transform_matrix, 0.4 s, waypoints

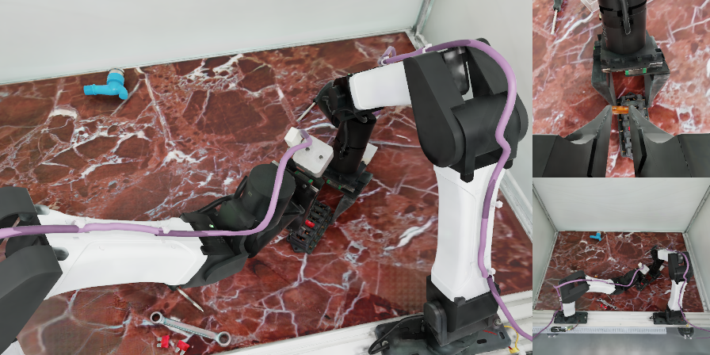R 266 -185 10, -26 25 -93, 69 72 0, 53. L 244 -142 121, 62 -70 -34, -76 -65 -5, 18. Camera -118 -3 724, 55 -11 -83, -19 -98 0
right matrix: -0.672 0.693 -0.260 0.266 0.648 0.721 0.246 -0.185 0.358 -0.003 -0.934 0.010; gripper: 0.053
left matrix: 0.186 -0.758 0.625 0.244 -0.289 -0.650 -0.703 -0.142 0.939 -0.050 -0.340 0.121; gripper: 0.018

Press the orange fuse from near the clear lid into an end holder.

right matrix: -0.695 0.683 -0.225 0.273 0.667 0.730 0.152 -0.200 0.268 -0.044 -0.962 -0.014; gripper: 0.011
left matrix: 0.150 -0.668 0.729 0.254 -0.131 -0.744 -0.655 -0.162 0.980 0.003 -0.199 0.133; gripper: 0.000
